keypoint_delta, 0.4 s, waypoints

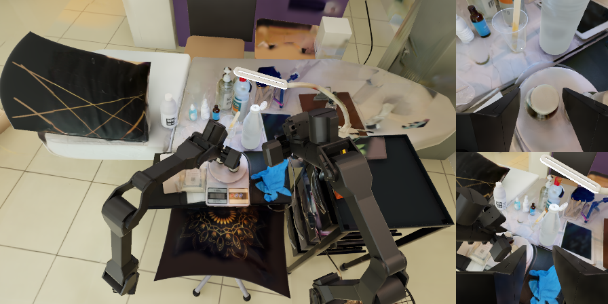R 165 608 465, -35 56 75, 90 -1 43, 26. L -3 847 586, 32 73 60, 87 2 -48, 42. Camera 987, 2 83 56, 100 -3 0

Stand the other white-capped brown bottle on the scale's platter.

R500500500496500498504500502 L500499500496501501504501497
